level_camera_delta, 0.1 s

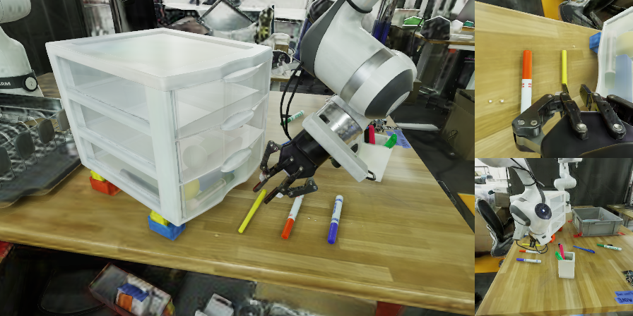R 66 373 455, -67 71 -20, -73 -59 33, 22. Camera 415, 2 54 84, 100 -3 0

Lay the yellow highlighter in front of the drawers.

R534436487499499500537
